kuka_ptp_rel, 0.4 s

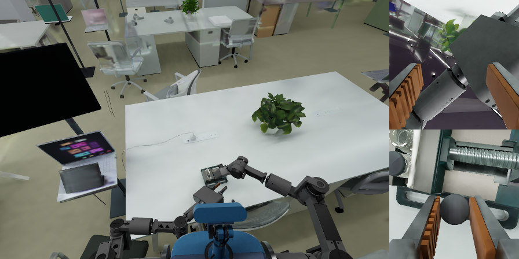R joints 22 84 -63 -92 -69 -144, 498 -94 81, 21 29 -93, 39 -90 -19, 18. L joints 10 77 -108 16 47 78, 368 -78 208, 64 -74 -17, 63 65 -43, 43. Camera -41 78 1137, 67 -2 -75, -3 -100 0

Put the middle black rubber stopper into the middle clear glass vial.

R: PTP_REL {A1 -3.24, A2 3.95, A3 -3.36, A4 -17.60, A5 5.36, A6 5.17}
R: GRIP(11.3)
L: GRIP(42.3)
